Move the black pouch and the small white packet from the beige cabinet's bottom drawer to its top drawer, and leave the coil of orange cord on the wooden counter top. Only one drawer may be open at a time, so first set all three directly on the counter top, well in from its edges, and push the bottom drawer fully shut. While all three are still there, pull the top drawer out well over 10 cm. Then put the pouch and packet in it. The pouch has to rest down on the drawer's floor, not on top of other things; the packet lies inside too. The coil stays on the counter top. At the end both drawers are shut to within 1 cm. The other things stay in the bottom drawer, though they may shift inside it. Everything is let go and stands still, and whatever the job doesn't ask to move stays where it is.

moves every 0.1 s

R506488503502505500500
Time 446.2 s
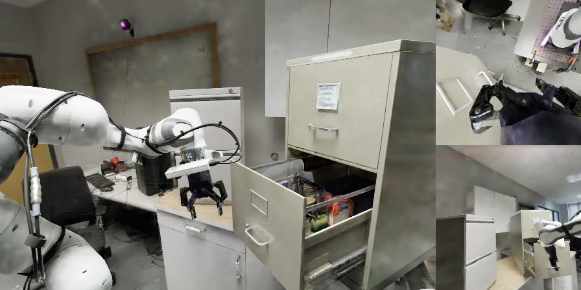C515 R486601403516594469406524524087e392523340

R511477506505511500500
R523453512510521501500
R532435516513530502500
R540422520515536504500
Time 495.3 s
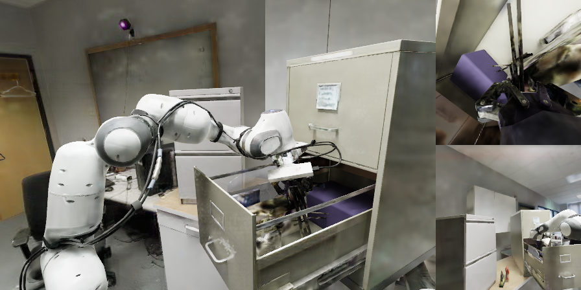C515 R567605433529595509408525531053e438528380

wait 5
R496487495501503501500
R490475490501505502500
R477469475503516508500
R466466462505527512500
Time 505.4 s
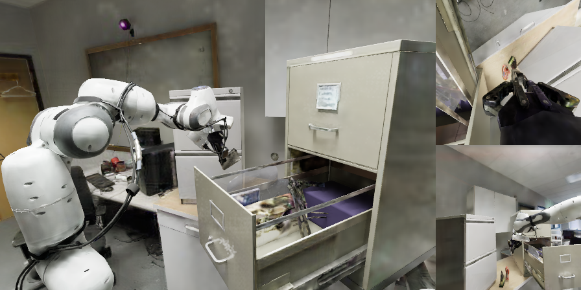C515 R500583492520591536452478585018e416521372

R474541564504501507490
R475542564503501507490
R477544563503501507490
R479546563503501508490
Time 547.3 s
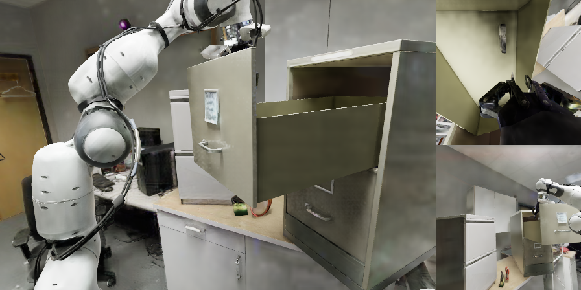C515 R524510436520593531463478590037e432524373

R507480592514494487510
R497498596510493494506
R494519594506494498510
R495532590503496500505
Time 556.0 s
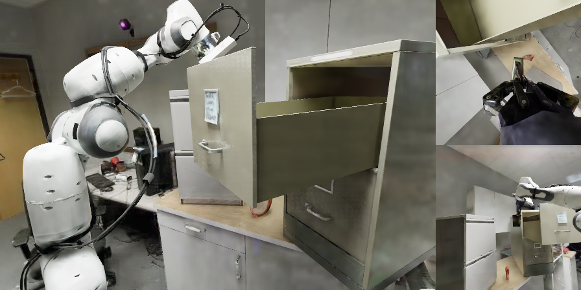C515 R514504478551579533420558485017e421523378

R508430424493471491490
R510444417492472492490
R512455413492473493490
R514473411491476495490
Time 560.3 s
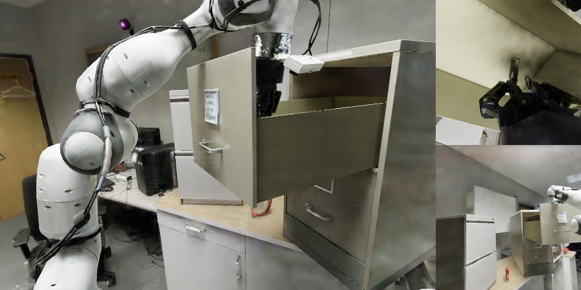C515 R524527391494599514436507423031e436525365

R500403500500495463484
R502396501505493459490
R499396503510492458482
R494398505513492459490
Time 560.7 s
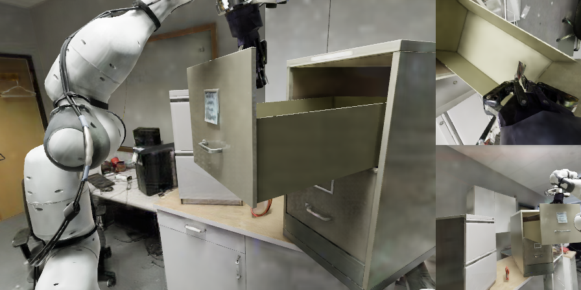C515 R525497391532593519450534420012e428522364

R474412509517496464485
R455426512520500469493
R429454516524507479492
R409477519528513487500
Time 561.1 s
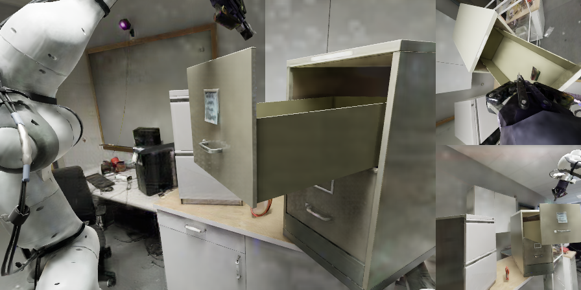C515 R515470392561571534465563430001e406520356

R399505522529516495500
R399533524529517502500
R420561524524516507500
R442578524520516509499
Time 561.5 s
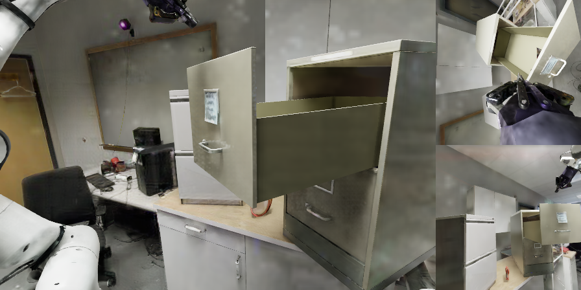C515 R484467397569558543461580454000e375527346

R469587523514513508499
R482582520512511505499
R491570517509508503499
R496560515508507503499
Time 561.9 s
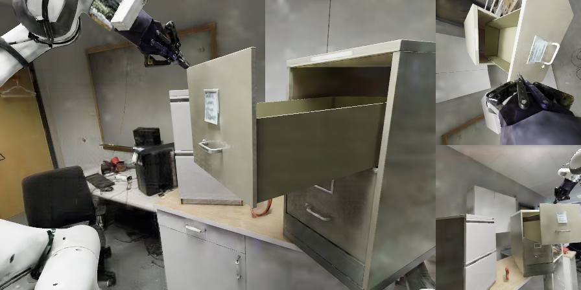C515 R479489402569560541453580462000e359537341

R503541515507505502499
R508525515507505501499
R513511516507504500499
R515503517506503500499
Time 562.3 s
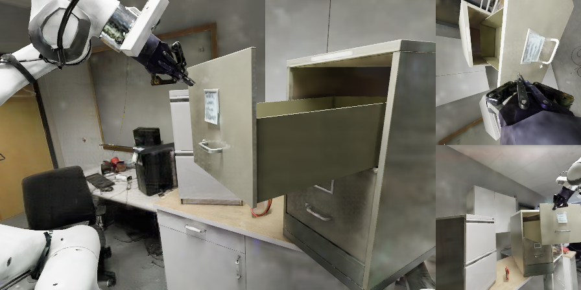C515 R482498404569560541451580464000e355540340

R517499517506503500499
R519497518506503500499
R527496522506503500499
R533495526505503500499
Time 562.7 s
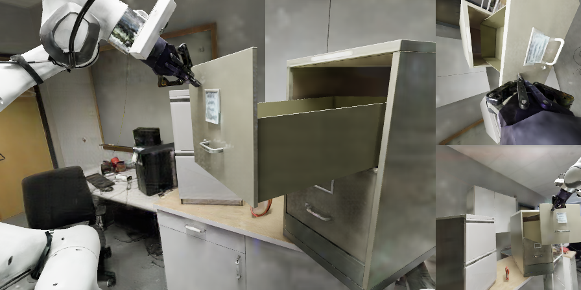C515 R486498406569560541451580465000e357538341

R544495530505503500499
R553495535506503499499
R561495539506503499499
R566495541506503499499
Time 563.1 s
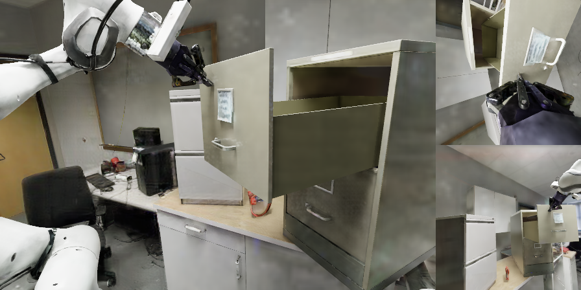C515 R495498410570558541453581466000e362534343

R577495546506503499499
R586495550506504499499
R594495554506504499499
R599495556506504498499
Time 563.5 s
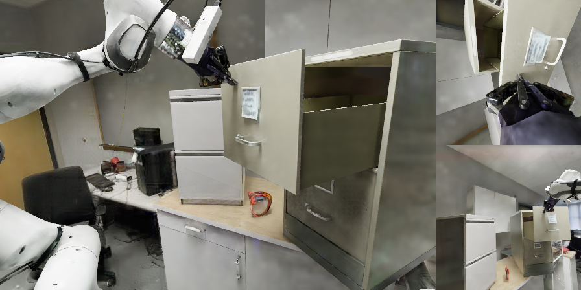C515 R513498419572556541454583468000e374527349

R601495557506504498499
R602495557506504497499
R601495557506504497499
R601495557506504497499
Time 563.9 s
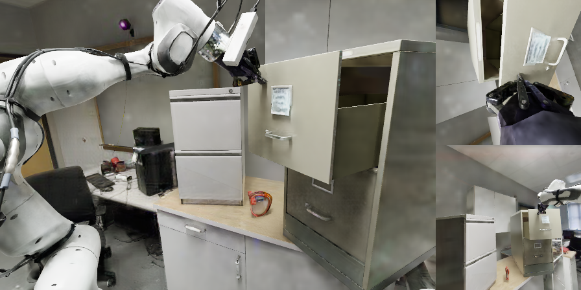C515 R537498430574553540456585470000e394520357

R595495554506503498499
R590495551507503498499
R575495544507502499499
R562495538507502499499
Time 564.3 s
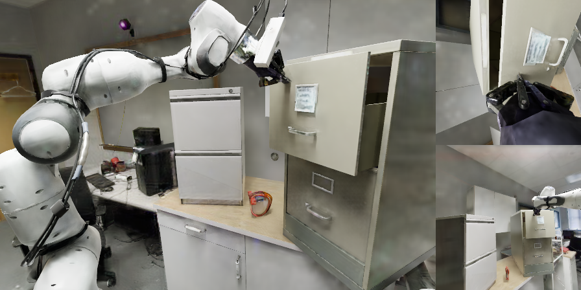C515 R557499440576552540457585471000e413520365

R551494531507502499499
R543493527507502499499
R539493525507502499499
R538493524507502499499
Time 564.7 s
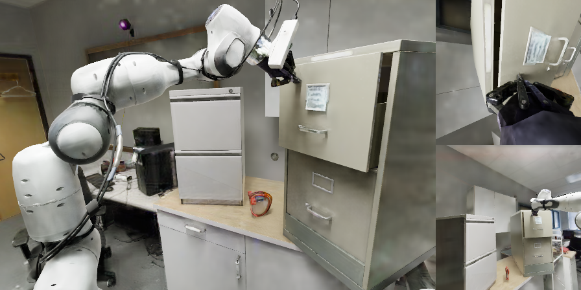C515 R567499445577551539458586471000e424522369

R537493524507502499499
R537493524507502500499
R536493523506501500499
R536493523506501500499
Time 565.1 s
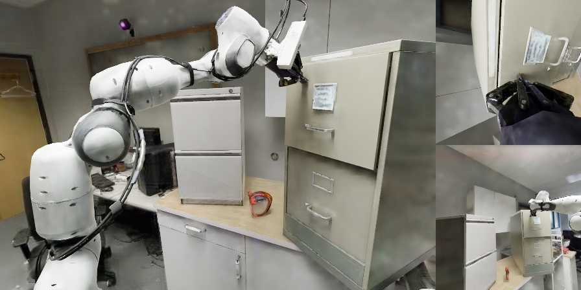C515 R574499448577550539458586472000e432524372

R529493520506501500499
R522493516507501500499
R516493513507501500499
R500500500500500500499
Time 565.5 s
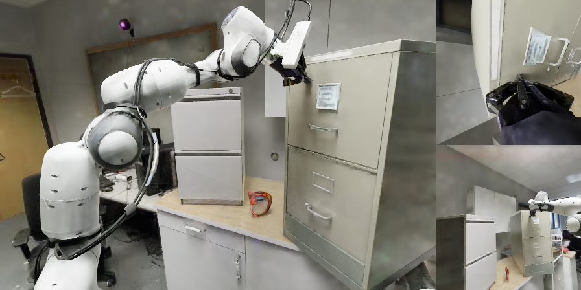C515 R577499450577551539458586471000e437526374

hold
hold
hold
hold
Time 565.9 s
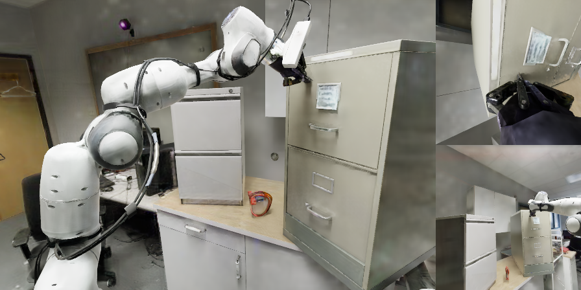C515 R577499450577551539459586470000e436526374

R486500493
R471501486
R457503479501501500524
R445504473501500500524
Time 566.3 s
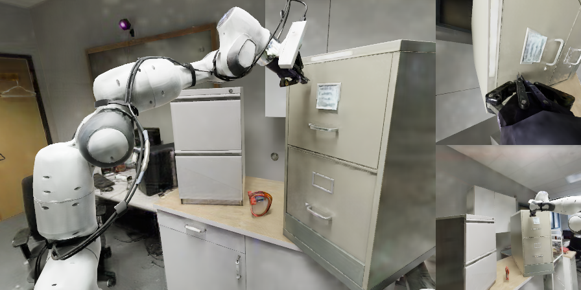C515 R574499449577551539459586469003e433525373

R443507472502500501540
R446511472502500502533
R452514475502500501540
R457515478502500501536
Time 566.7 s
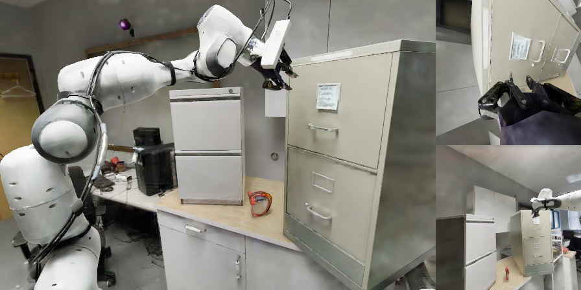C515 R560500442577551538458586469047e416520366

R462514482503500500540
R465512484503499500535
R474509489503499500525
R482505492503499500516
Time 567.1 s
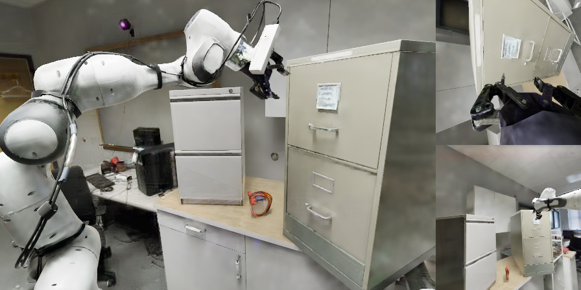C515 R553504438577551537458585469084e407519362

R488502496503499500506
R492500499503499500500
R494499501503498500500
R495498501503498500500
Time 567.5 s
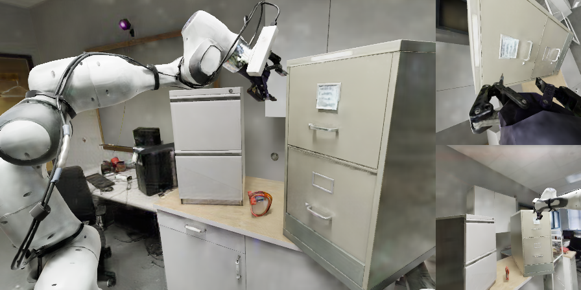C515 R551504437577551538458585470087e405519362

R495498501
R496498500
R497499500
hold
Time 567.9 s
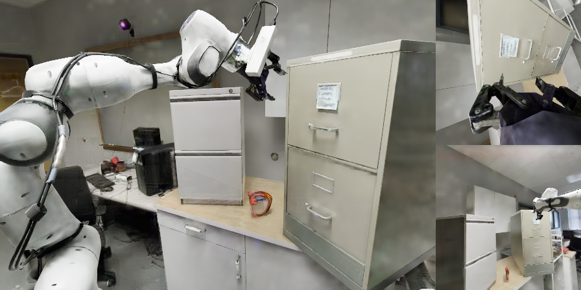C515 R550504437577551539458586471087e404519361

hold
hold
hold
hold
